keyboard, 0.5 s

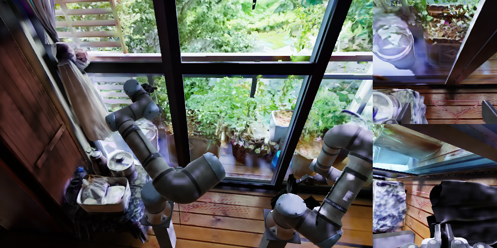R 653 1330 845, -79 54 29, 57 82 1, 9. L -256 793 981, 8 89 45, 99 -2 -14, 88. Camera 1703, -5 67 74, 100 7 0

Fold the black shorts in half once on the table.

R> d27 f12 s3 j3 x9
